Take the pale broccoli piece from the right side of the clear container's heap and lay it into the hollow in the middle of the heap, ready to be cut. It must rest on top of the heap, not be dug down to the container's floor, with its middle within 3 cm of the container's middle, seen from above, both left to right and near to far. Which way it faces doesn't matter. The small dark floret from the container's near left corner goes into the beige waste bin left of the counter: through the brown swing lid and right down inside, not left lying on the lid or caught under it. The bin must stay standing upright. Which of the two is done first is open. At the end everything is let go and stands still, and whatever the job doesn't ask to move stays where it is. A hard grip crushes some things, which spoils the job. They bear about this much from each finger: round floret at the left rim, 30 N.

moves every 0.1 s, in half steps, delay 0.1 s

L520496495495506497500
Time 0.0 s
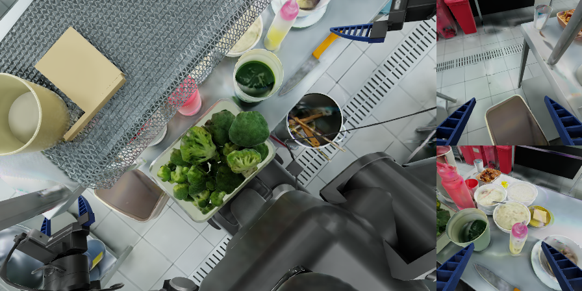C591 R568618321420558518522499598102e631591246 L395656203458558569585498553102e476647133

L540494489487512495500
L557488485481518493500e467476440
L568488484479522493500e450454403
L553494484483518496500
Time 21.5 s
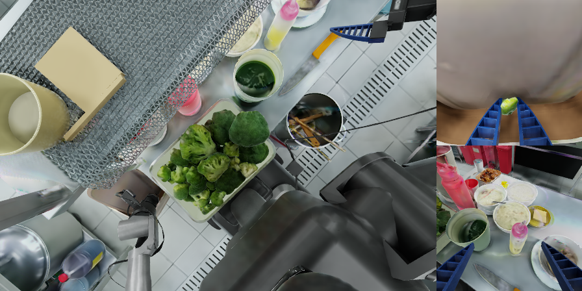C591 R568618321420558518522499598102e631591246 L425755182482598511558502581020e455638134

L495530503e517516531
L498530501e519514532
L498518501
L498514501
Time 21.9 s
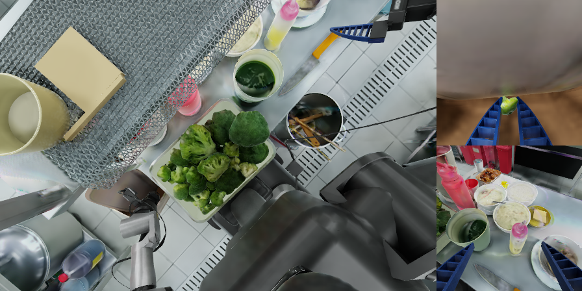C591 R568618321420558518522499598102e631591246 L425761183482598511559502581020e458641140

L497514503
L498514501
L498514501
L498512501
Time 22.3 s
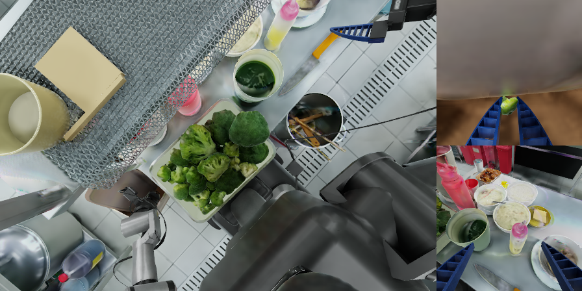C591 R568618321420558518522499598102e631591246 L424763183482598511558502581020e459641144

L500512502
L498512501
L500508500
hold
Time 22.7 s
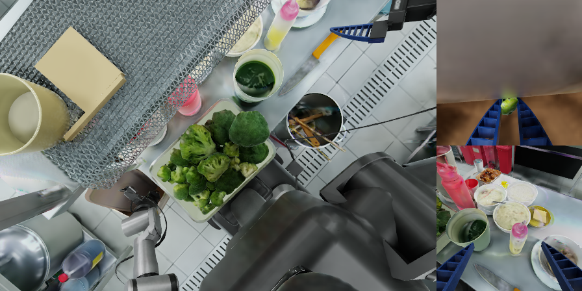C591 R568618321420558518522499598102e631591246 L424766183482598511558502581020e460642148

hold
hold
hold
L500500500500500502536
L500500500500500500536
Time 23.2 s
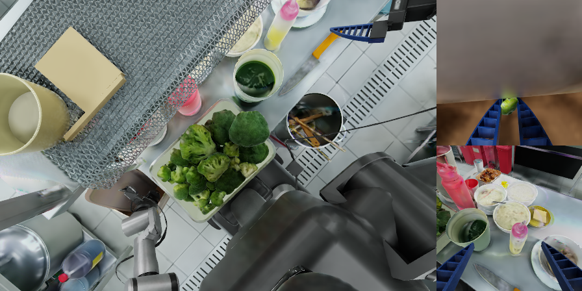C591 R568618321420558518522499598102e631591246 L424766183482598511558502581025e460642149

L502500500500500500525
L499500498500500500507
hold
hold
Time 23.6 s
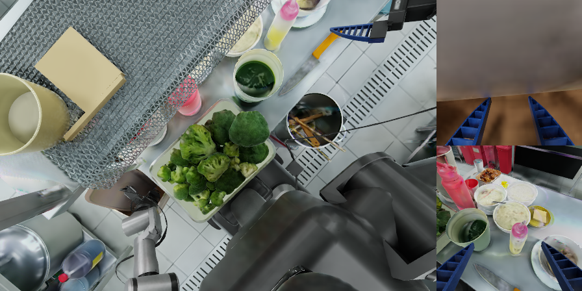C591 R568618321420558518522499598102e631591246 L424766184482598511559502581055e460642148

hold
L503474495
L510450494
L517428488
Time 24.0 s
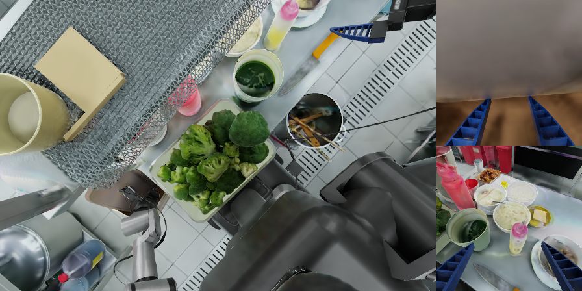C591 R568618321420558518522499598102e631591246 L424762183481598511558502581055e459641143

L521418491
L517410490
L515406491e501478428
L512396493e508478434
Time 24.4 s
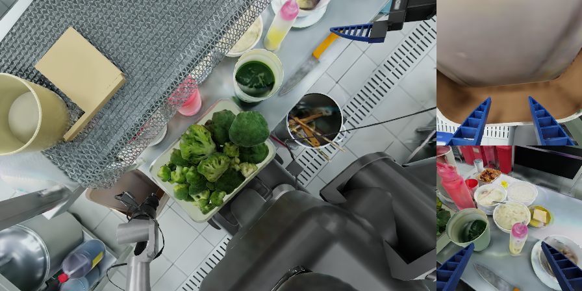C591 R568618321420558518522499598102e631591246 L427745181482598511559502581055e455635126

L510390494
L505408497
L505430497
L505464497e510500486
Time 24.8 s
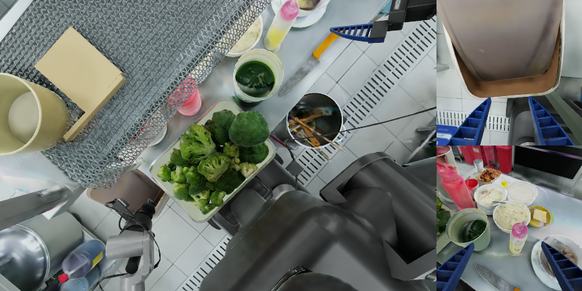C591 R568618321420558518522499598102e631591246 L429726180482598511559502581055e454630115

L500488500e516510496
hold
hold
hold
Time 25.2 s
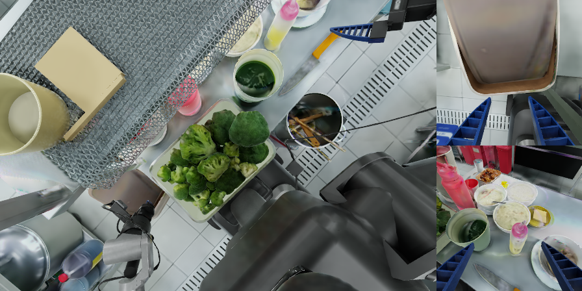C591 R568618321420558518522499598102e631591246 L429723180482598511558502581055e455630114

hold
hold
hold
hold
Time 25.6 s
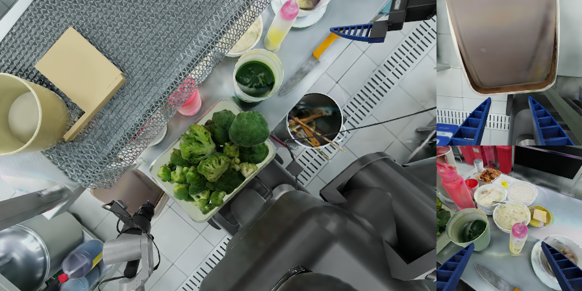C591 R568618321420558518522499598102e631591246 L429723180482598511559502581055e456630114

hold
hold
hold
hold
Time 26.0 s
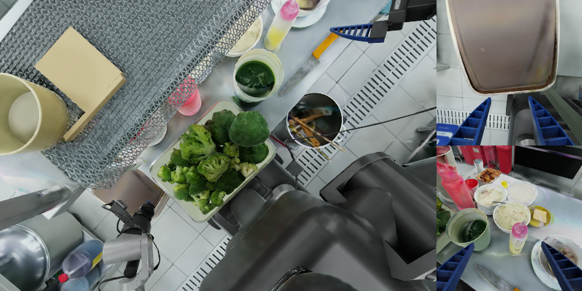C591 R568618321420558518522499598102e631591246 L429723180482598511559502581055e456630114

hold
hold
hold
hold
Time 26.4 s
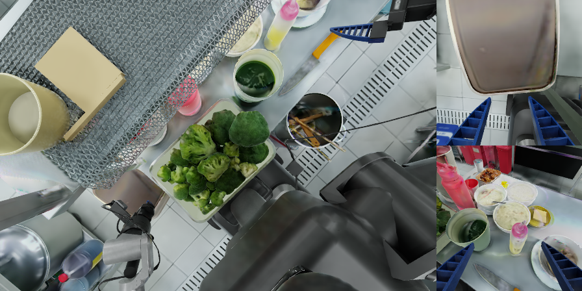C591 R568618321420558518522499598102e631591246 L429723180482598511559502581055e456630114

done
